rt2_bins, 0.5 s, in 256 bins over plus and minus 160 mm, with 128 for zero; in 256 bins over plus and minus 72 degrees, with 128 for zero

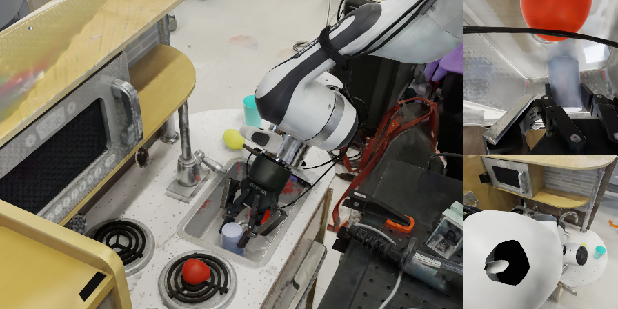R 567 -99 -19, 15 69 -70, -98 22 1, 42. Camera 212 517 816, 38 -65 -66, -86 -51 0

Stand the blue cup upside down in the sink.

0 128 128 128 128 128 128 249
